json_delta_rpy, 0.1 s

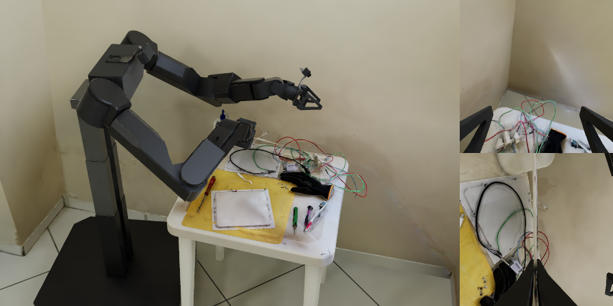R 442 76 200, 14 79 -59, 24 55 80, 3. L 693 167 303, 94 -9 -33, 0 -97 26, 99. Camera 550 -1547 1232, -9 82 -56, 99 11 0

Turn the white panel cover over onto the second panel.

{"right": {"position": {"x": 0.5, "y": 3.4, "z": -0.2}, "rotation": {"roll": -0.4, "pitch": -0.8, "yaw": 1.2}, "grip": 0.00}}
